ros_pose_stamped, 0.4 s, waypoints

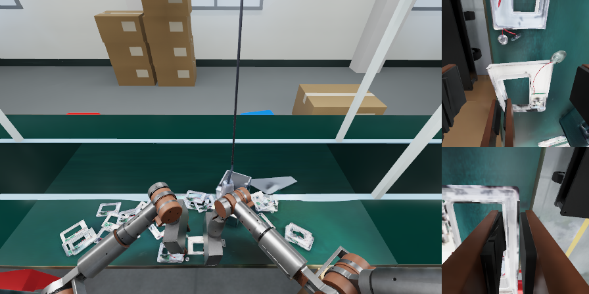R 480 49 71, -1 19 -98, -99 -12 -2, 10. L 499 128 120, 0 -14 -99, 100 1 0, 71. Base. Camera 153 1 865, 75 0 -66, 0 -100 0
right_pose: {position: {x: 0.4804, y: 0.0492, z: 0.0710}, orientation: {x: -0.745, y: 0.661, z: 0.066, w: 0.069}}
right_gripper: {position: 0.0097}
left_pose: {position: {x: 0.4988, y: 0.1279, z: 0.1196}, orientation: {x: 0.702, y: 0.709, z: -0.048, w: 0.049}}
left_gripper: {position: 0.0711}
base: {forward: 0.0000, left: 0.0000, turn_left: 0.000}

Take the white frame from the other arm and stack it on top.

right_pose: {position: {x: 0.4757, y: 0.0701, z: 0.0704}, orientation: {x: -0.711, y: 0.696, z: 0.073, w: 0.068}}
right_gripper: {position: 0.0056}
left_pose: {position: {x: 0.4989, y: 0.1278, z: 0.1196}, orientation: {x: 0.702, y: 0.709, z: -0.048, w: 0.049}}
left_gripper: {position: 0.0720}
base: {forward: 0.0000, left: 0.0000, turn_left: 0.001}
